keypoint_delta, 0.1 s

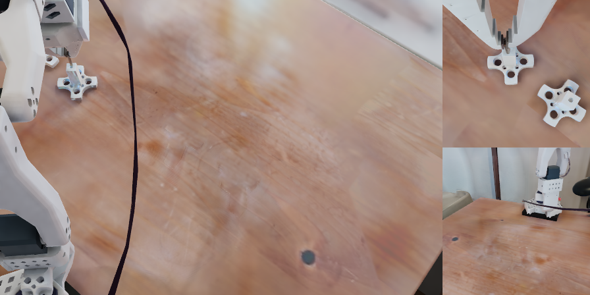R -167 492 356, -1 98 22, -100 0 -7, 3. Camera 553, 0 89 45, 100 0 0

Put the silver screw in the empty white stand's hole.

R500495501495500500504500501
